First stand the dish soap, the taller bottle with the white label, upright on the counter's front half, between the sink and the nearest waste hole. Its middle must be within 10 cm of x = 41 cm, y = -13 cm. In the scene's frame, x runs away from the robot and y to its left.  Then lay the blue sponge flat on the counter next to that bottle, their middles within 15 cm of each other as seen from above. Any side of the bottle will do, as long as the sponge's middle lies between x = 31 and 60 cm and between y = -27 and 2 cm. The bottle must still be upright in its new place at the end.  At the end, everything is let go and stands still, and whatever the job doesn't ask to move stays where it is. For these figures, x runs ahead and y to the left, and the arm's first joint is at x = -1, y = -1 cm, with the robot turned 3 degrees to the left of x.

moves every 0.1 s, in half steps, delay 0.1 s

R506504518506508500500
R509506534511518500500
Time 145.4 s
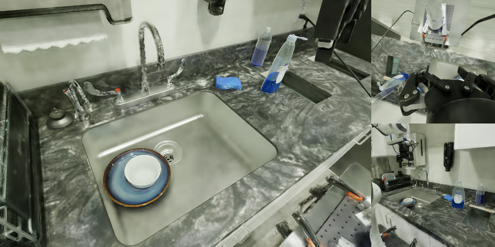C545 R572540335524597492430512430088e652471270

R516512561519530501500
R522516581523538501500
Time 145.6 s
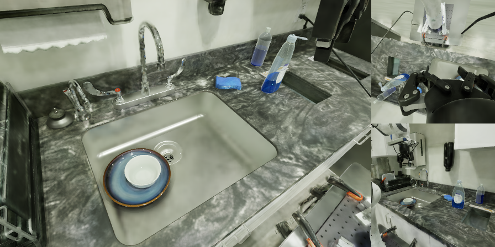C545 R573540336524597492427513433088e652471270

R526520593528542501500
R527520596530544502500
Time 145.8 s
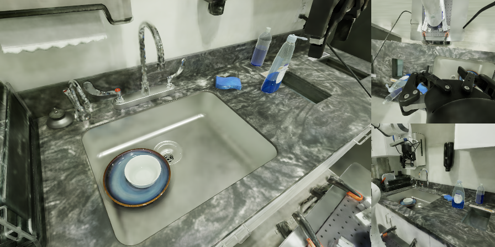C545 R574541342523597495421516441088e652471270

R527520596530546502500
R527520596530546502500
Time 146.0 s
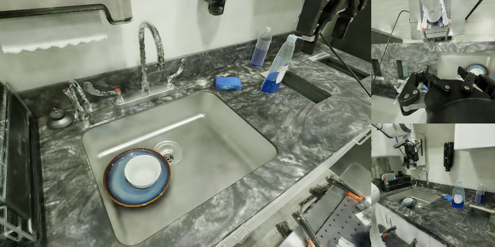C545 R576542349522597500415519451088e651471271

R527520596530546500500
R527520596530546500500
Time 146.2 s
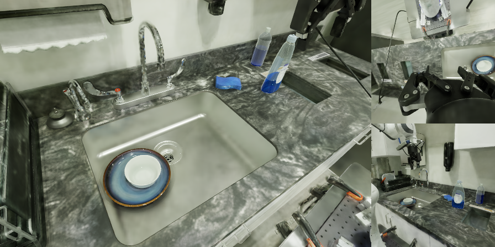C545 R578544355522597504410522463088e650471271

R527520596530546500500
R525520595530546500500
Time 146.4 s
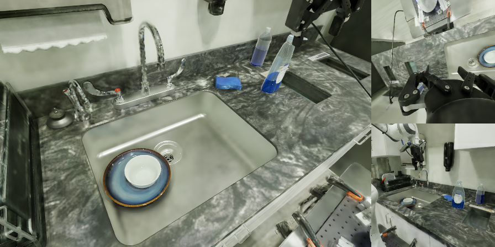C545 R580545362523597508406524475088e649471272

R525518595530546502500
R525518595530546502500
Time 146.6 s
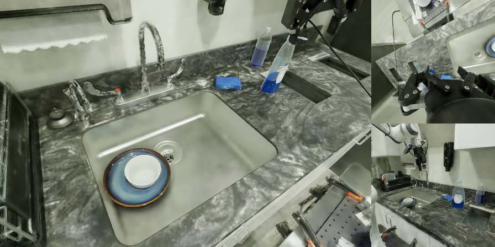C545 R581546369524596512404525488088e648471274

R525518595530546500500
R525518595530546500500
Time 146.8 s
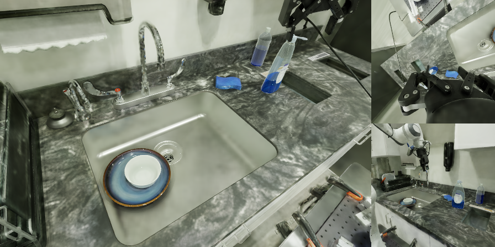C545 R583548375525596516403525501088e647471276

R522518596530546500500
R520516597530546500500
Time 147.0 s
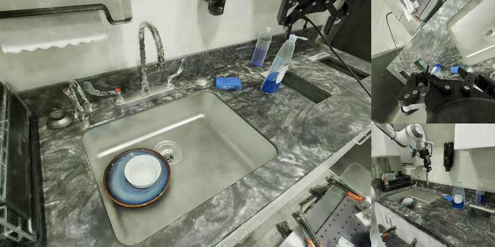C545 R586549382527594520404524514088e645470278

R519512599530546500500
R516510600530546502500
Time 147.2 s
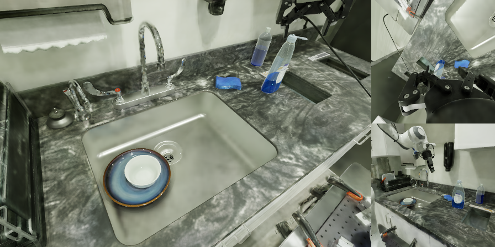C545 R588551388529593523406523526088e644471281

R515510602530544502500
R515512604530544502500
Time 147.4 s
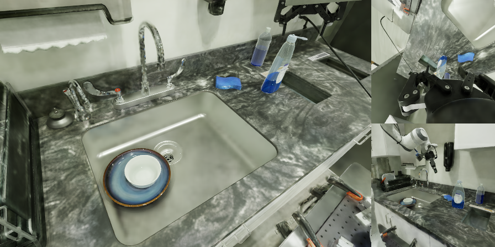C545 R590552394532591526410521539088e642471284

R515512604530544502500
R515512602530544502500
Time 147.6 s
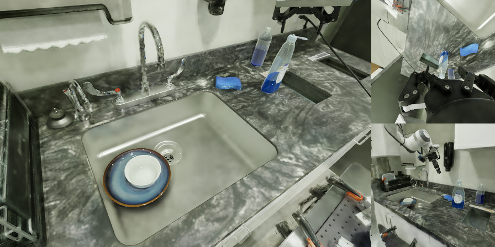C545 R591553399534590528414518547088e641471287

R508508579521532502500
R505506571521528502500
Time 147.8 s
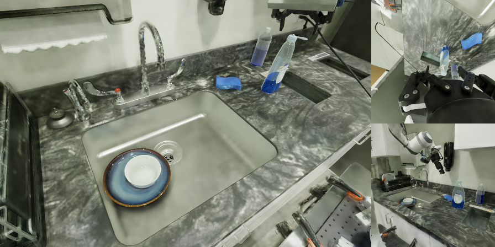C545 R594555407538587531421514559088e639472292

R504504567519526501500
R505502565519526501500
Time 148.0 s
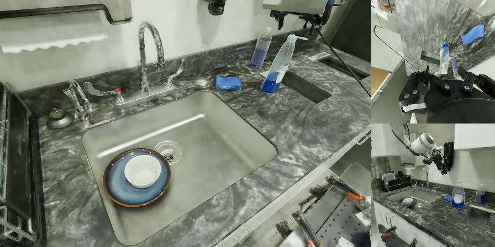C545 R594555410539586531424512564088e638472295

R504502556514522502500
R505502550513518501500
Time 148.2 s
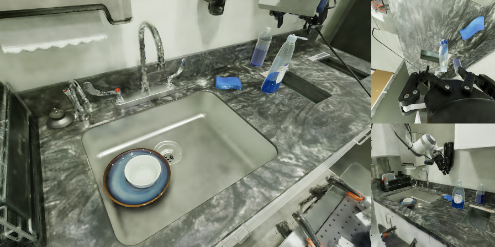C545 R595556415541585533429507570088e637473298

R505500544511516500500
R507498540509514499500
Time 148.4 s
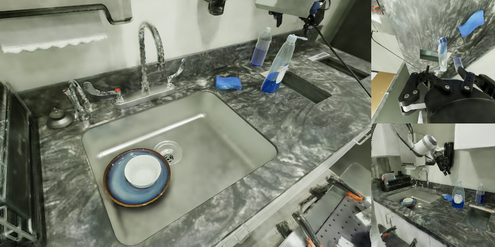C545 R595557417542584533432505573088e636474300

R507498535509514499500
R509498534507512499500
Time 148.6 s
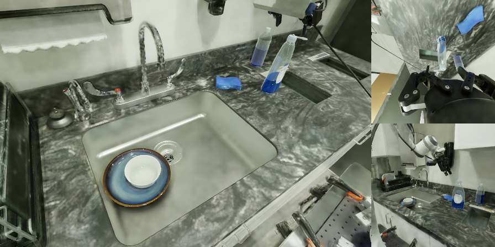C545 R595557419543584534434503575088e636474302

R510498533508512497500
R511498531508512497500
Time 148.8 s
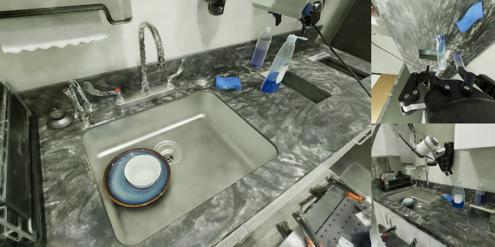C545 R595557420543584534436502577088e635475303

R509496525505510498500
R507496518503508497500
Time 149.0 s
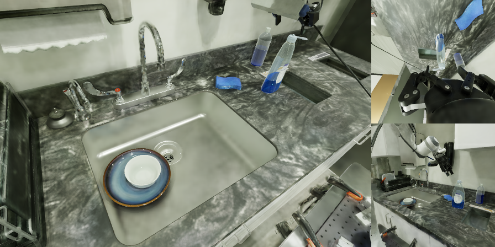C545 R596557422544583535438501578088e635475304

R507494514502506496500
R506494511
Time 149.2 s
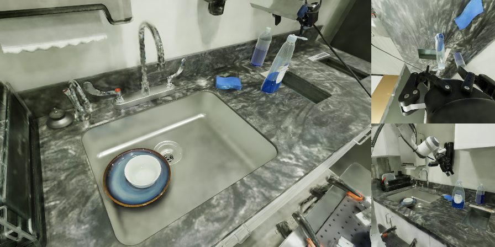C545 R596558423544583534439500579088e635475305

R504494510
R504494510
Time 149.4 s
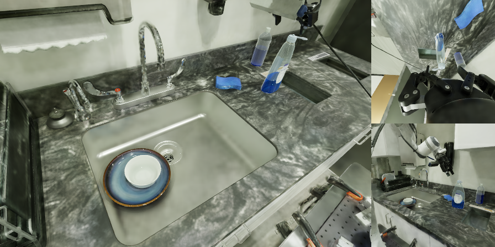C545 R596558423545583534439500579088e634476305

R503496508
R500498504
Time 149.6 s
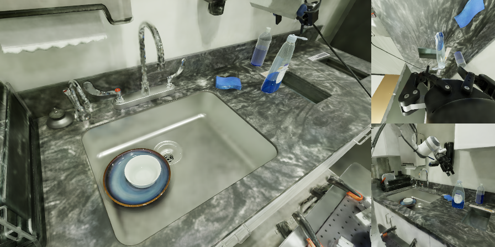C545 R597557424546582534440500580088e634476306

hold
hold
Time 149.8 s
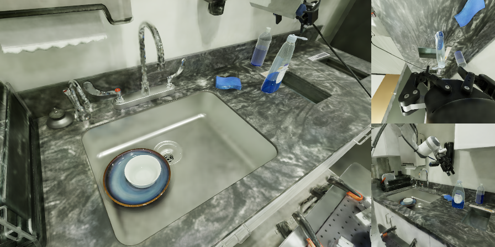C545 R597557424546582534440501580088e634476306

hold
hold
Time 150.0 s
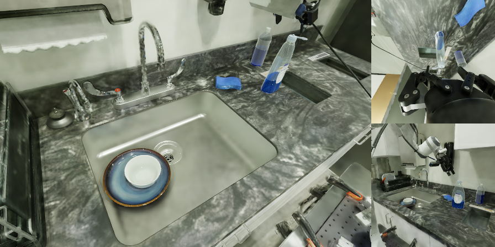C545 R597557425546582534440501580088e634476307

hold
hold
hold
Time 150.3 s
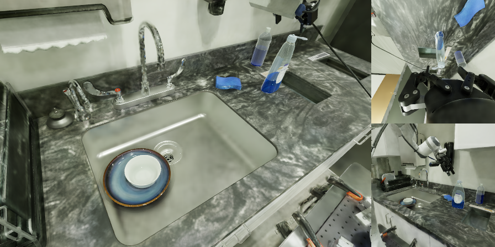C545 R597557424546582534440501580088e634476307

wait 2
R514522513502498501500
R526546526
R532562531501496503500
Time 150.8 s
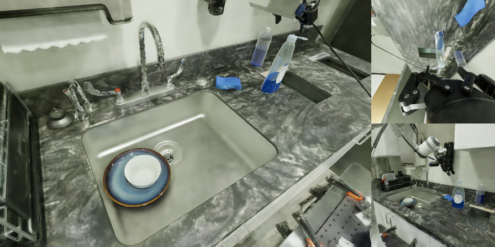C545 R597557425547582534440501580088e634476307

R540580539
R541582537
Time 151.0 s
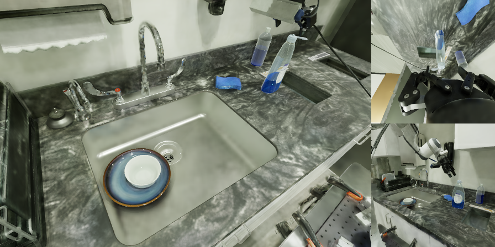C545 R599561427547581534440501580088e634477309

R538574533
R532564527
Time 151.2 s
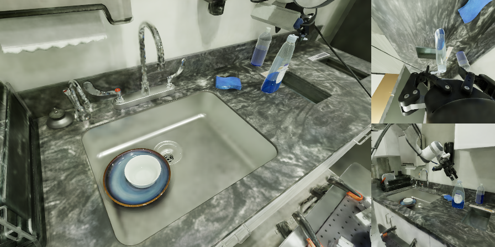C545 R603567430547582534440501580088e634478311

R521544518
R516536513
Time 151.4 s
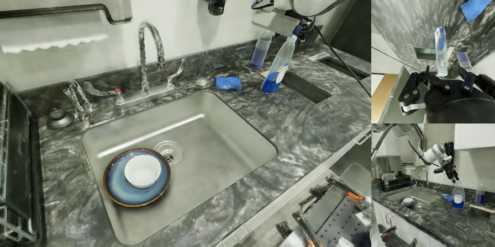C545 R605571432547582534440502580088e634479313

R512530512
R513530510
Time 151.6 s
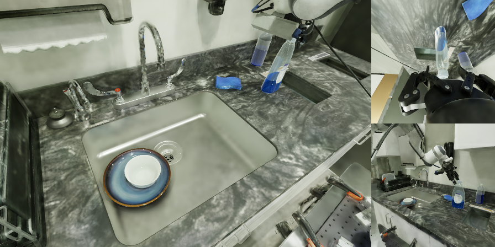C545 R606573433547582534440502580088e634479314

R513530510
R514528508
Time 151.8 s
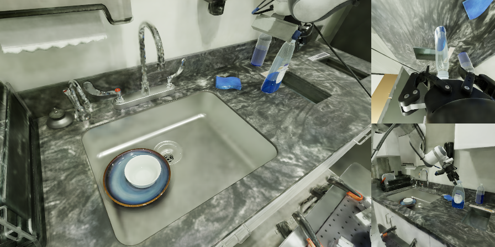C545 R607575434547582534440502580088e634480315

R514526508
R514526508
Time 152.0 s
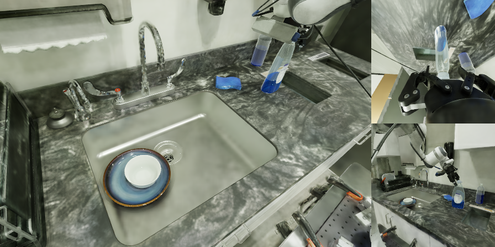C545 R607576434547582534440502580088e634480316

R514526508
R510522507
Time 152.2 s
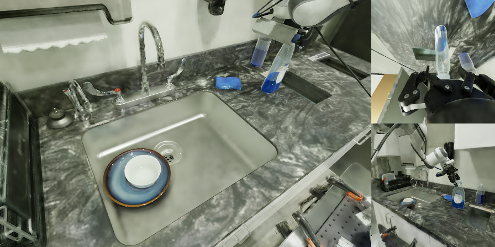C545 R608578435547582534440502580088e634480316

R507516503
R504512502
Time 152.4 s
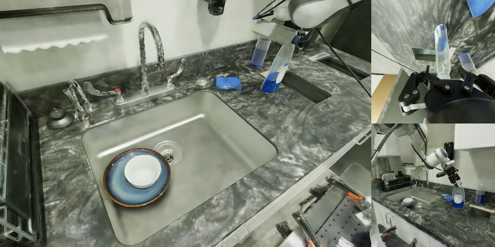C545 R609579435547582534440502580088e634480317

R504508502
R504508502
